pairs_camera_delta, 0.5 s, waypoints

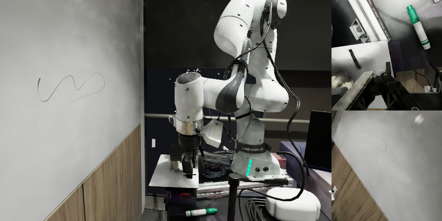R 91 216 743, 8 92 39, -30 40 -87, 54. Camera 526, 0 -98 -21

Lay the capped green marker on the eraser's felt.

position x=+23 y=+74 z=-21 rotation rx=-12.3 ry=-21.0 rz=-17.8 grip=-11
